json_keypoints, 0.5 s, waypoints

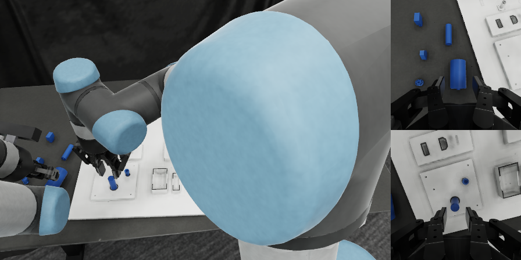R 347 142 92, 0 0 -100, -36 -93 0, 30. L 371 301 75, 40 -15 -91, -36 -93 0, 44. Camera -130 2 726, 67 -10 -74, -15 -99 0
{"right": {"points": [346.8, 142.1, 212.0, 355.9, 165.1, 91.9, 337.8, 118.3, 92.1]}, "left": {"points": [323.7, 319.9, 183.9, 359.8, 271.6, 75.4, 382.8, 331.1, 75.3]}}

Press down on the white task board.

{"right": {"points": [356.5, 136.9, 213.2, 365.9, 159.2, 93.1, 348.0, 112.9, 93.4]}, "left": {"points": [323.3, 320.0, 183.5, 359.8, 271.1, 75.3, 382.9, 331.4, 75.1]}}
